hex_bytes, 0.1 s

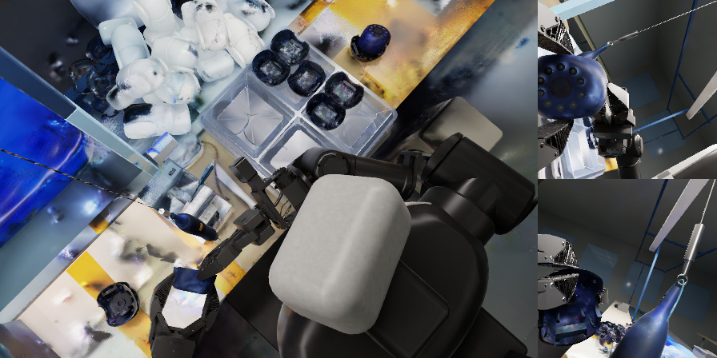R -130 791 -42, -71 -18 -67, -37 92 14, 6. L -152 829 -50, 30 -12 95, 89 39 -24, 76. Camera 1112, 0 98 18, 100 0 0

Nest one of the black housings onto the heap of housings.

800800800800800800FFF800800800800800800013
